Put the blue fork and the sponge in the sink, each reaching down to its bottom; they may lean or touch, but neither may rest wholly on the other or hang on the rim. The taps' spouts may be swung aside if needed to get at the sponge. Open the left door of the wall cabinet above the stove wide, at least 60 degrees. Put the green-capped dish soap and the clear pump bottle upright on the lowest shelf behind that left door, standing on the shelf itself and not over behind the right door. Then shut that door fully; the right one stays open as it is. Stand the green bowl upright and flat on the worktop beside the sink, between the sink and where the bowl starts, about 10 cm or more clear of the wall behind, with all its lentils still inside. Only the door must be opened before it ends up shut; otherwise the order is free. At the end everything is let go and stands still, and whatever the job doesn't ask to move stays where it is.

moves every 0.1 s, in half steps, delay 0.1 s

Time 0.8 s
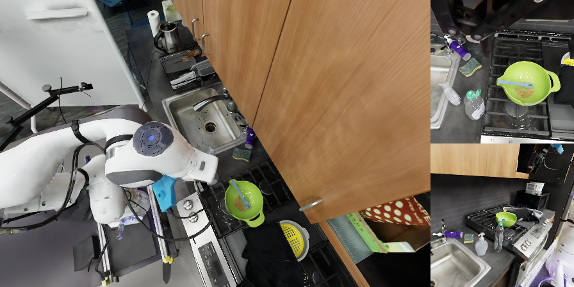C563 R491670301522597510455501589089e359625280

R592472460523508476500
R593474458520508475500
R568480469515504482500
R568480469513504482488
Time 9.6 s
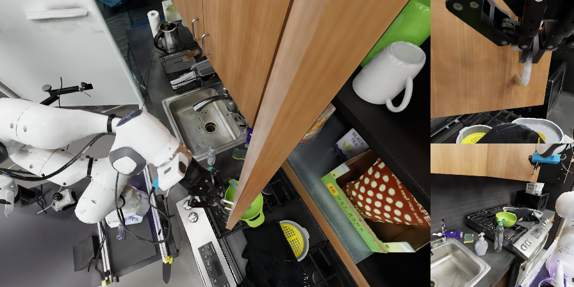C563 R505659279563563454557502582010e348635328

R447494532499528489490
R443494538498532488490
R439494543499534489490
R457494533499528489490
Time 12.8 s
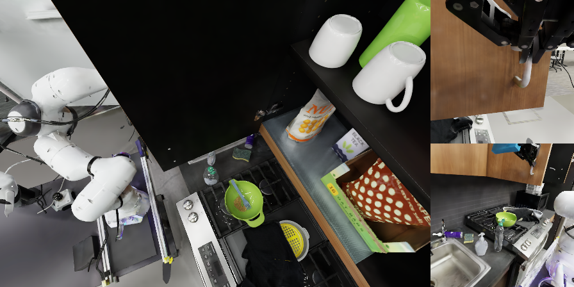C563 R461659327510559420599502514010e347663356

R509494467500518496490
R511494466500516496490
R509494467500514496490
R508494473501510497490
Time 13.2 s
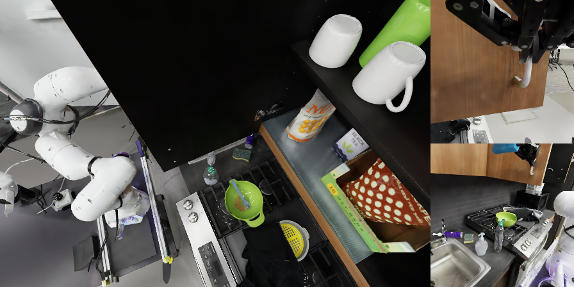C563 R461659326508559420599501510010e349663357

R505494481499506498490
R503494489
R501494497
R498494501
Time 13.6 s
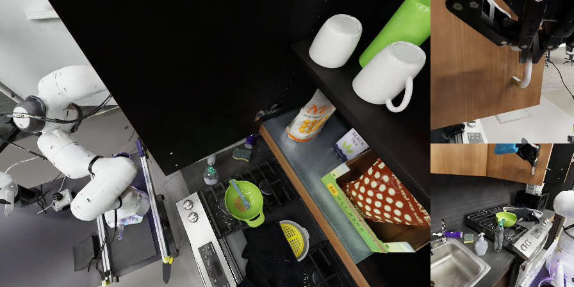C563 R462659323504560420600500505010e351662359

R498494501
R498494501
R498496501
R498494501
R498496501
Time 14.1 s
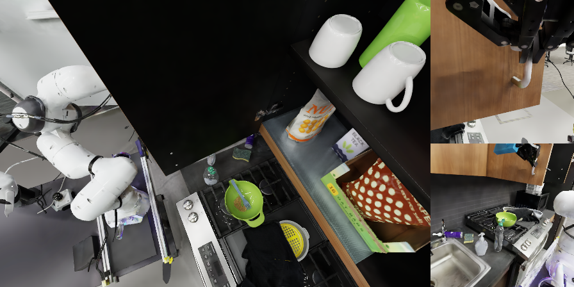C563 R462659323504560420600500505010e351661359

R499496498
R501496497
R500496496
R500496496500500500523
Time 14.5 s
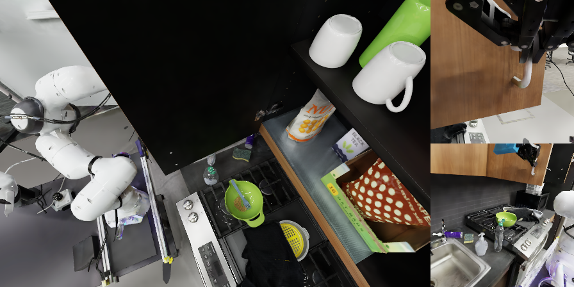C563 R462659323505559420600500507010e350661358

R500496496500500500523
R500496496500500500523
R501514506504500503515
R503524510505498504505
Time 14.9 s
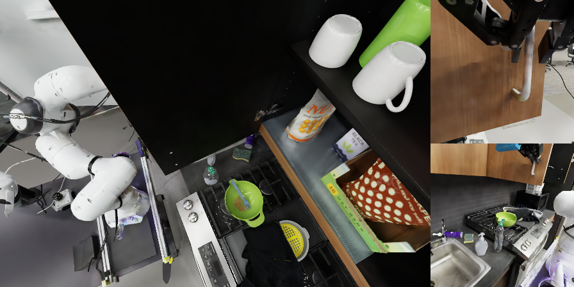C563 R461655322506558418600498506031e350661358

R504524511505498504500
R503524510
R502520508
R500516504
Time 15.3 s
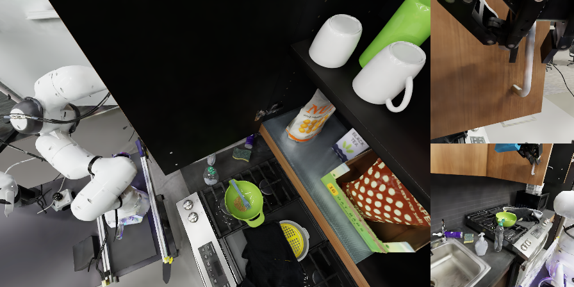C563 R462657323506558419600499507034e350661358

R500510500
R499504498
hold
hold
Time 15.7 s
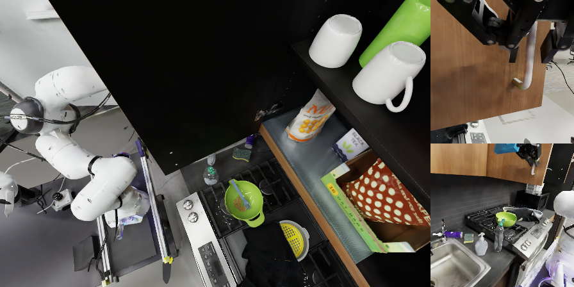C563 R462658323506559420600500507034e350661358

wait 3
R497490527
R495480557
R493478566
R473448572506492506504
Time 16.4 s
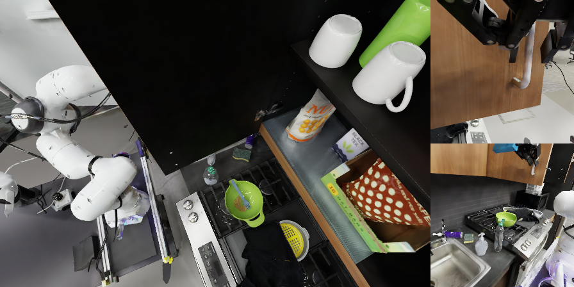C563 R462658326506560420600499508034e350662358

R455424568513482511500
R435398552521470518509
R423384534528462521505
R417380519532458525509
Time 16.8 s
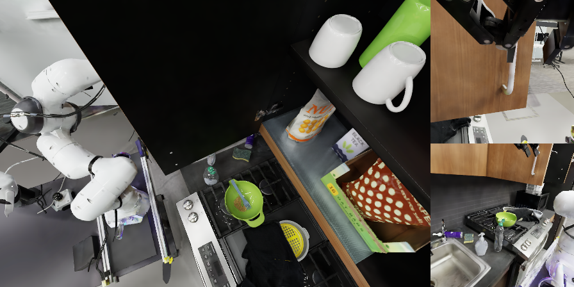C563 R455648335510563423599503516041e350661357

R418380509533456527505
R426384498532456528510
R433386491530456529506
R445394480528456530510
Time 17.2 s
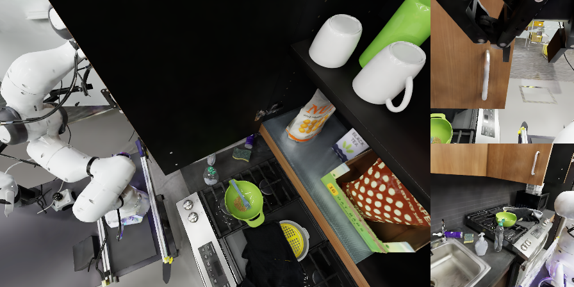C563 R441632337520575437592509539051e345653347

R454402471528458530505
R467414457526458531508
R476426449525458529500
R490442437525456529507
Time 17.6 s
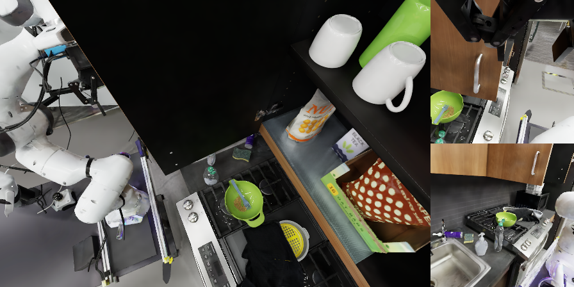C563 R432620334523586453579512560061e344644335

R497454429525456529500
R508468416525456529508
R516480409525456529500
R526494403523458529507
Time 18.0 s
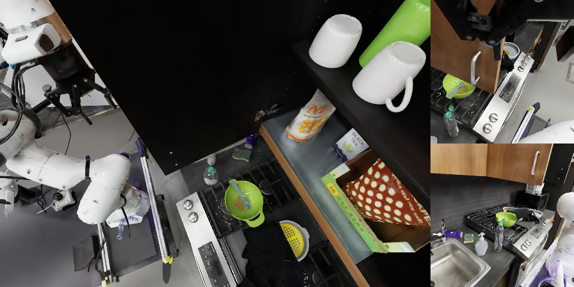C563 R429614324522593470562511578069e345637323

R532502400520460528500
R532508418515468524500
R533514415514470524500
R533518411513468523500
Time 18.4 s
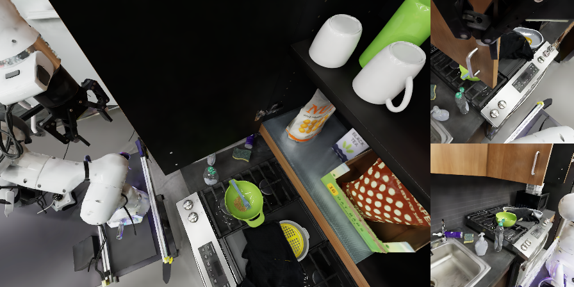C563 R431613312517598487543505590074e346632311

R531518419509474520500
R536522416510470522508
R539526414511466524508
R536524430507472521506
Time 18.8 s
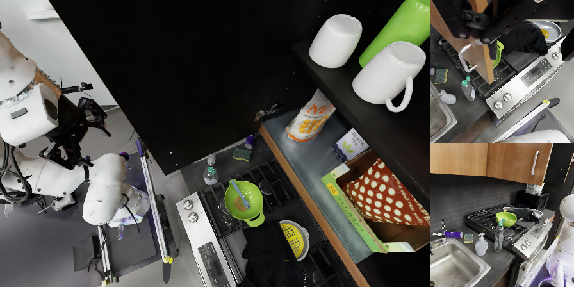C563 R433615301512599497527500596079e348629303

R545532429509468520500
R553540430510462517500
R563552433510456515507
R574562436511452512507
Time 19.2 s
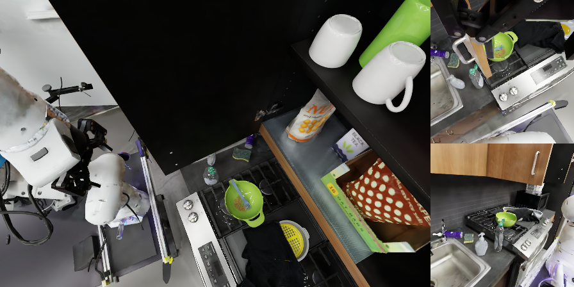C563 R436619291506600507509493599083e351627296

R585572451513452507505
R592580463511452503500
R574564477505464502500
R573568492503466498500
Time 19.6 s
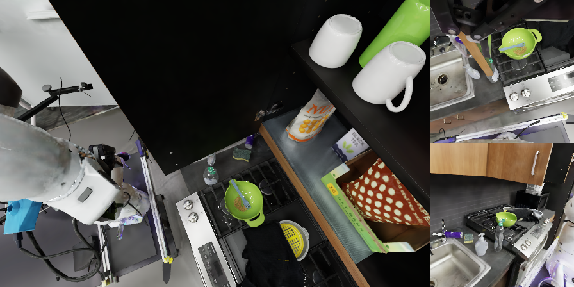C563 R445627284502598518484483597089e354627287

R575570500503466494500
R570566502502470495500
R571574509503470494500
R573580517504468491500
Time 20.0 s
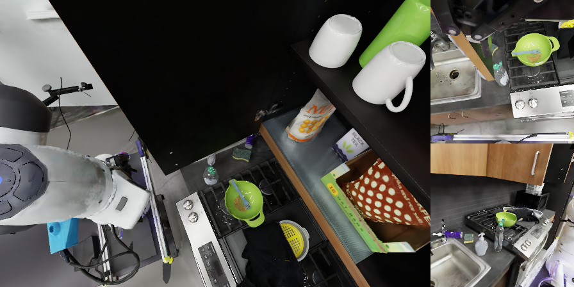C563 R452633284502597522469479593088e354627282

R572580519505470488500
R574584526505470488500
R574586530507468487500
R572584531507468487500
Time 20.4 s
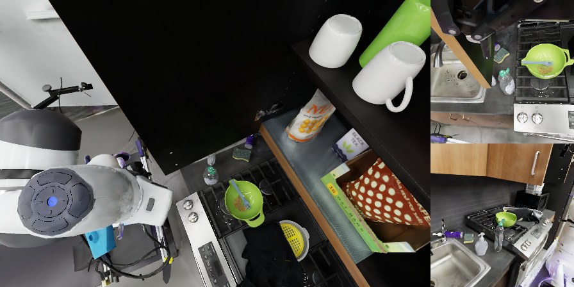C563 R462644286504596528452477585088e354629277

R573586533507468487500
R574586534507468487500
R569584535507468487500
R569584535507468487500
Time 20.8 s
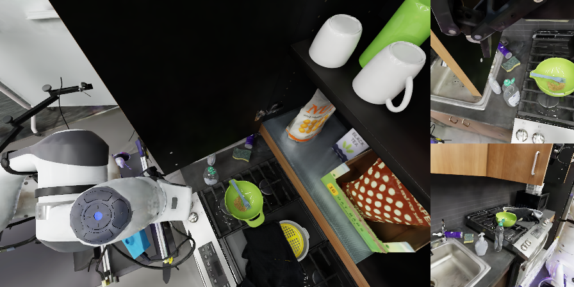C563 R471654289507594534437478574088e355631272

R570586536507466487500
R568582536507468487500
R566586537507468487500
R567590538506468485500
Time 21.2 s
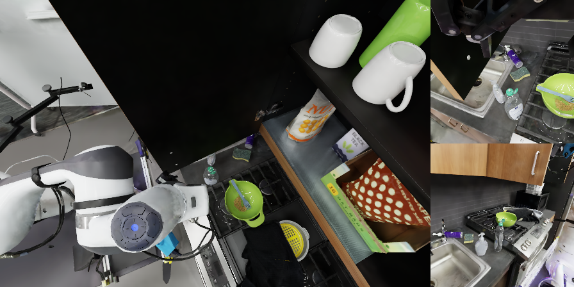C563 R479664293508591541424479561088e358632266

R567592538506470485500
R562596539506472485500
R558600539507472487500
R555604541508474486500
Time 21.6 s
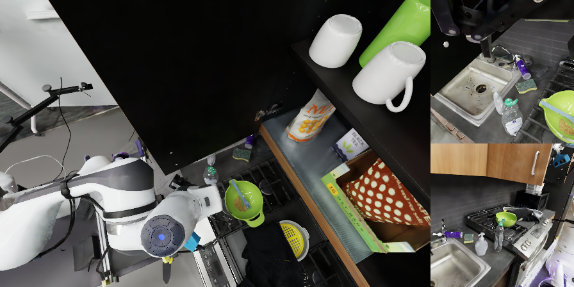C563 R487674298510586549414483548088e362633260

R543586533504480491500
R536588537506482490500
R533590539508482489500
R534600541509482488500
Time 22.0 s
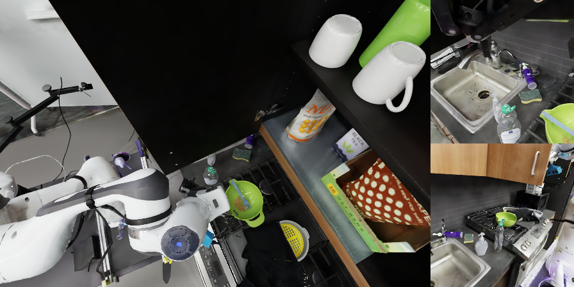C563 R493685302511582556408486538088e366634255

R526586538507486492500
R521590541509488491500
R517592543510488490500
R515600547515488490500
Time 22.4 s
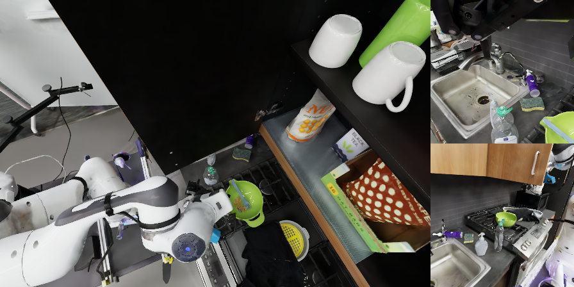C563 R496696305512577562406490531088e369636251

R510584543512490493500
R506584547514490492500
R502584549517492490500
R500594553520492491500
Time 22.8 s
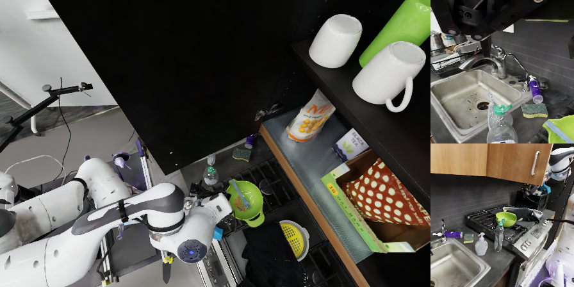C563 R497708309514571569404493527088e372639247

R497578548517494493500
R493578550519496494500
R493580550518498492500
R490590551523498492500
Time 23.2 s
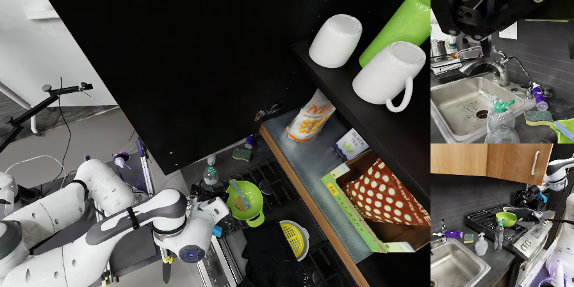C563 R497720314516563576403495525088e375643241

R489574547518498495500
R490574549519498494500
R490578549518498492500
R489590550520498491500
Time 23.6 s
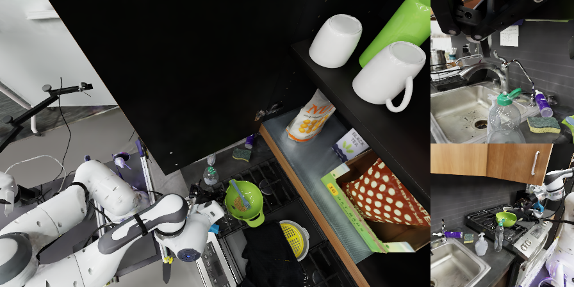C563 R495731318519554582403496525088e378649236

R490574544517498493500
R490574544518498492500
R491576542518498492500
R492580539516498491500
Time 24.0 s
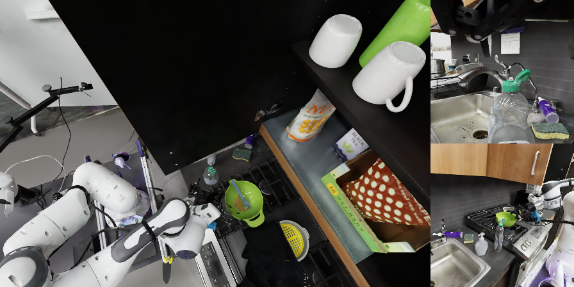C563 R493742323521544587403497525088e383658230

R492576539516498491500
R496564534512496493500
R501556527510496494500
R504548520506496494500
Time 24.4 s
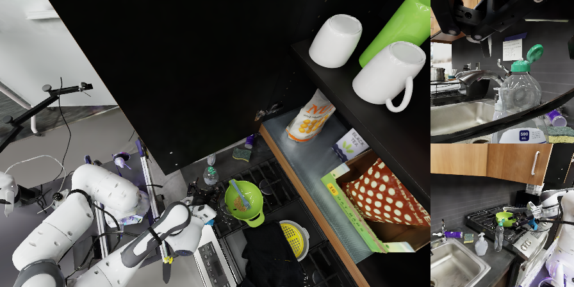C563 R491751328523534591403498525088e386669225

R506544515504498495500
R505542513
R503540510499498498500
R503540510498496497500
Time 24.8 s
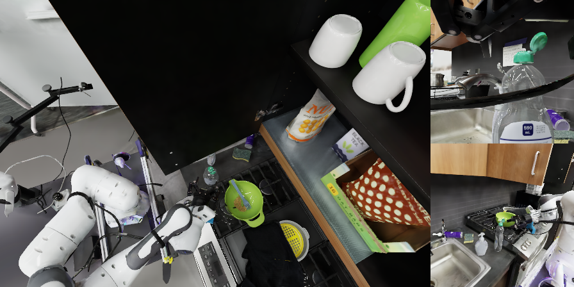C563 R491754330524529593403498525088e387676223

R502540508
R502540508498496497500
R501534506e519526494
R503530505
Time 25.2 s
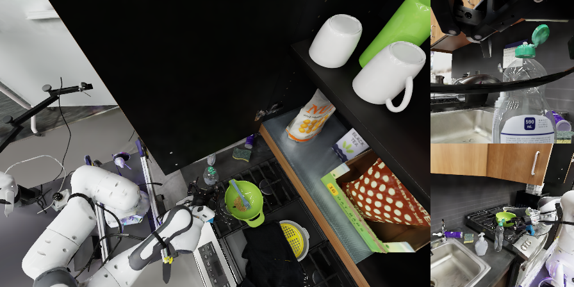C563 R491757331524526593403499525088e388680222

R502526503493496499500
R501524502493496499500
R501524502491496500500
R501524502491496500500
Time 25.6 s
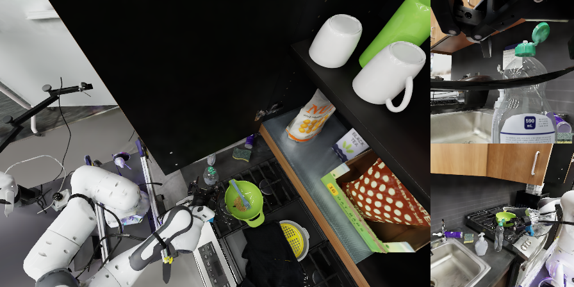C563 R491757332524525594403499525088e388682221

R501522502494496501500
R501516502
R502508499
hold
